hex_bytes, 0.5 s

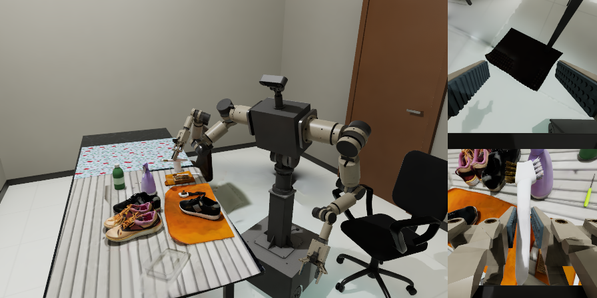R -301 657 1642, -34 76 -55, -58 29 76, 18. L 398 1055 1091, -40 81 -44, -74 0 67, 76. Base. Camera 850, 0 34 94, 100 0 0

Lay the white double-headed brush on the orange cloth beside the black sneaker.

800800800800800800FFF800800800800800800000890910894
